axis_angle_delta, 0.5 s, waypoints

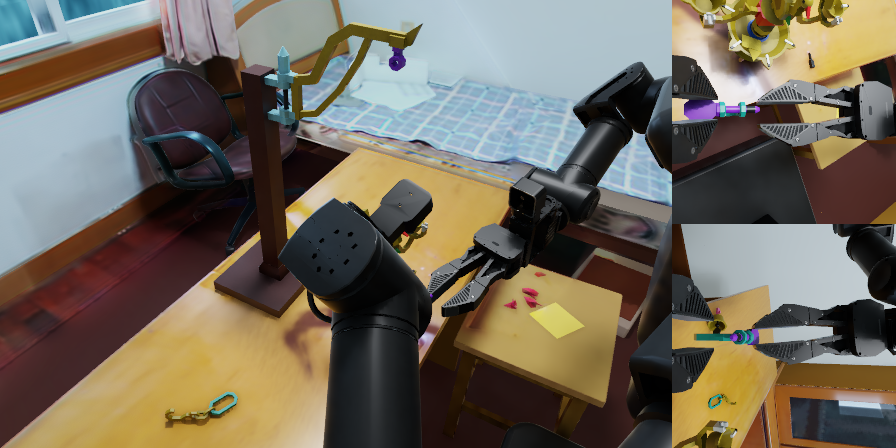R 308 47 186, 29 94 -20, 95 -30 -1, 26. L 335 128 223, -8 -51 -85, -95 29 -8, 19. Camera 149 592 760, 43 -66 -61, -84 -55 0

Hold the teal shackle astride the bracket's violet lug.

right position: 1.1 2.6 -0.5; rotation: -0.91 -0.36 -0.22 0.6; gripper: 2.4
left gripper: 0.0
